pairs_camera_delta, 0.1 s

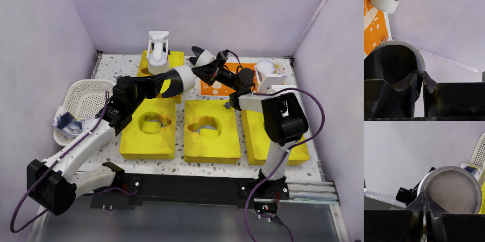R 51 -199 795, -89 -46 -4, -21 32 93, 3. L -77 -165 768, 36 -68 64, -17 -72 -67, 9. Camera 893, -1 -47 -88

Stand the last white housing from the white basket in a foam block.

R: position x=+0 y=+0 z=+0 rotation rx=+0.2 ry=+0.0 rz=-0.5 grip=-3 | L: position x=+0 y=+0 z=+0 grip=+26
